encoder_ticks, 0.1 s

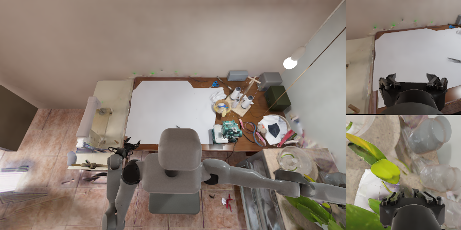R joints -22 -21 -94 28 88 -6 -54, -141 -1017 278, -7 -41 -91, -25 -88 41, 23. L joints 116 -70 -72 -137 -25 34 33, 298 326 201, 79 -24 -57, -27 -96 2, 89. Camera -121 -28 1427, 47 3 -88, 2 -100 -2
1794,1807,974,2366,3051,1980,1437,23,3368,1255,1225,494,1768,2431,2420,89

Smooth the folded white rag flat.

1788,1794,979,2369,3050,1981,1441,38,3368,1255,1225,494,1768,2431,2420,89
